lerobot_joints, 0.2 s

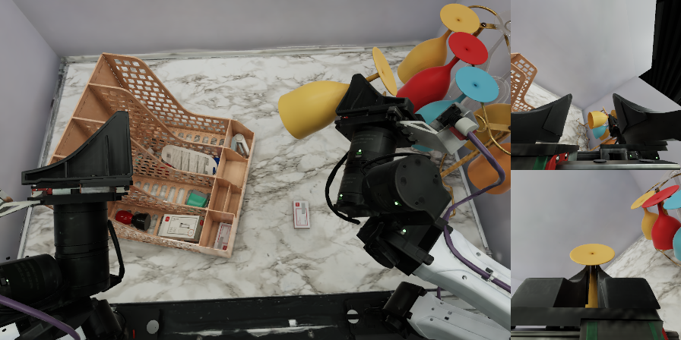R joints 46 61 51 32 65 28, 321 -185 399, 93 -34 13, -14 -67 -73, 10. L joints -58 42 39 40 -51 -33, 237 165 441, 93 0 37, -33 -46 83, 87. Camera 17 -9 797, 40 -1 -92, -5 -100 -1
{"right_j1.pos": 45.9, "right_j2.pos": 61.2, "right_j3.pos": 50.7, "right_j4.pos": 31.7, "right_j5.pos": 64.7, "right_j6.pos": 28.2, "right_grip.pos": 12, "left_j1.pos": -57.8, "left_j2.pos": 41.8, "left_j3.pos": 38.5, "left_j4.pos": 39.9, "left_j5.pos": -51.4, "left_j6.pos": -32.7, "left_grip.pos": 100}

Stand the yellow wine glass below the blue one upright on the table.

{"right_j1.pos": 48.7, "right_j2.pos": 65.7, "right_j3.pos": 58.5, "right_j4.pos": 19.7, "right_j5.pos": 64.2, "right_j6.pos": 48.5, "right_grip.pos": 0, "left_j1.pos": -58.5, "left_j2.pos": 42.7, "left_j3.pos": 45.1, "left_j4.pos": 21.4, "left_j5.pos": -46.2, "left_j6.pos": -53.7, "left_grip.pos": 100}
